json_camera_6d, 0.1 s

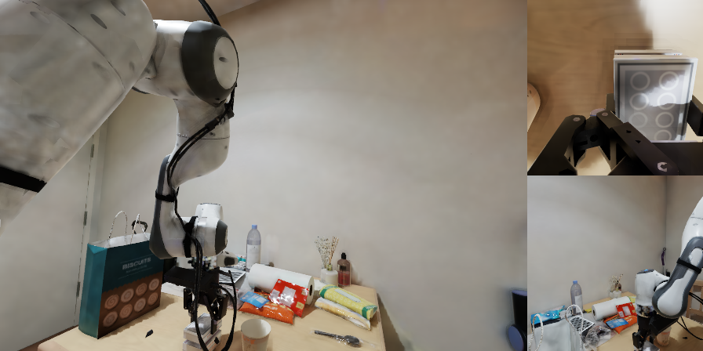R -172 432 607, -4 100 -8, -93 0 38, 65. Camera 450, 3 -100 8
{"arm": {"position": [-0.172, 0.432, 0.607], "rotation": [-0.376, -0.091, -0.922, -0.926, -0.003, 0.378], "gripper": 0.065}}

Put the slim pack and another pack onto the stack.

{"arm": {"position": [-0.172, 0.446, 0.611], "rotation": [-0.377, -0.091, -0.922, -0.925, -0.005, 0.379], "gripper": 0.026}}
